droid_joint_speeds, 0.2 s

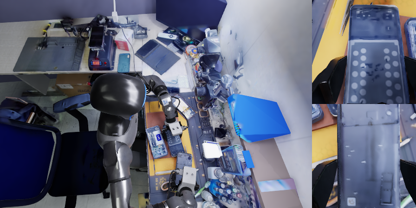R joints -48 -85 47 -1 38 14 63, 255 -201 80, 8 50 -87, 98 -17 -1, 71. L joints -48 44 -45 -30 -52 62 -5, 223 -26 37, 18 -68 -71, -96 -28 3, 70. Camera 135 -167 800, -1 40 -92, 100 2 0

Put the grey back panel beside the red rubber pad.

[0.00, 0.00, 0.00, 0.00, 0.00, 0.00, 0.00, 0.63, 0.05, 0.01, -0.09, 0.07, 0.13, -0.14, -0.06, 0.64]
